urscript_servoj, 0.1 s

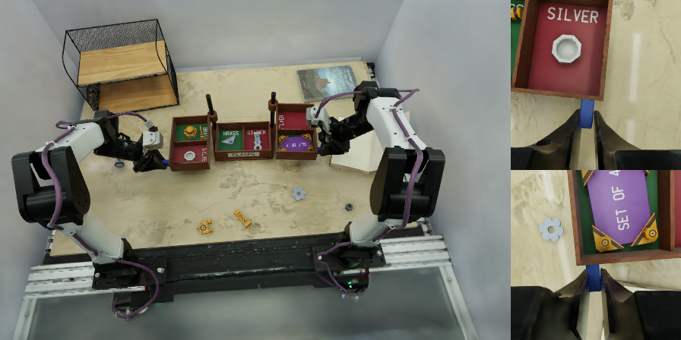R joints -8 90 70 -69 -40 -87, 284 -260 140, 10 64 -76, 98 -18 -2, 13. L joints 6 100 63 -52 53 89, 309 218 86, 7 -80 -60, -100 -10 0, 14. Camera -166 -35 902, 47 -3 -88, -8 -100 -1
servoj([-0.1448, 1.5660, 1.2277, -1.2005, -0.7050, -1.5231]) # right
rq_move(218) # right
servoj([0.0962, 1.7446, 1.1014, -0.9083, 0.9219, 1.5558]) # left
rq_move(216) # left

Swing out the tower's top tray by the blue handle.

servoj([-0.1897, 1.6292, 1.3047, -1.2621, -0.6809, -1.6037]) # right
rq_move(255) # right
servoj([0.0931, 1.7434, 1.0996, -0.9213, 0.9323, 1.5619]) # left
rq_move(255) # left
